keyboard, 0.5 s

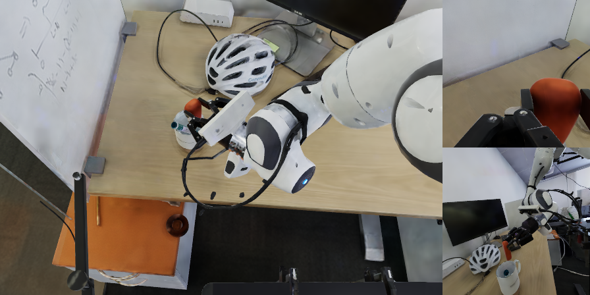R -61 750 498, -66 30 69, 69 -10 71, 45. Camera 965, 1 89 46, 100 -1 0

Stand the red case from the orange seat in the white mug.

> d1 f36 s1 x40
